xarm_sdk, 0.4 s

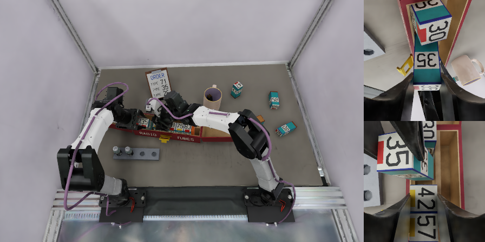R 317 163 93, 13 81 -57, 99 -16 0, 35. L 303 223 135, 28 -24 -93, 93 -16 32, 36. Camera -157 10 965, 49 4 -87, 0 -100 -5
right.set_servo_cartesian([317.2, 163.5, 92.7, -179.6, -54.9, 80.5])
right.set_gripper_position(326)
left.set_servo_cartesian([303.0, 222.6, 134.6, 160.7, 10.5, 76.8])
left.set_gripper_position(331)

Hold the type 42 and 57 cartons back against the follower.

right.set_servo_cartesian([317.4, 164.5, 94.7, -179.5, -55.2, 80.4])
right.set_gripper_position(220)
left.set_servo_cartesian([313.0, 221.5, 119.0, 176.2, 11.6, 80.1])
left.set_gripper_position(220)
